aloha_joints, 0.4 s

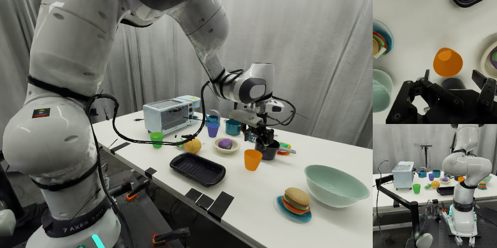R joints -3 24 -6 -113 4 144 0, 638 -100 126, 12 -2 -99, 19 98 0, 88. Camera 28 -379 468, 58 73 -37, 78 -62 0
[-0.052, 0.416, -0.108, -1.975, 0.073, 2.515, -0.008, 1.00]

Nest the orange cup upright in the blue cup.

[-0.060, 0.419, -0.099, -1.971, 0.073, 2.508, -0.010, 1.00]
